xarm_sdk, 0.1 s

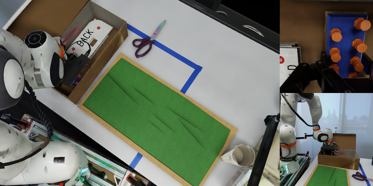R 320 192 24, 1 0 -100, -99 12 -1, 62. Camera 142 -297 1051, 22 17 -96, 45 -89 -5
arm.set_servo_cartesian([319.6, 192.2, 23.5, -179.5, 0.0, -96.8])
arm.set_gripper_position(595)

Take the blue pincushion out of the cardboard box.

arm.set_servo_cartesian([320.7, 192.7, 33.8, -179.9, 0.0, -97.3])
arm.set_gripper_position(205)
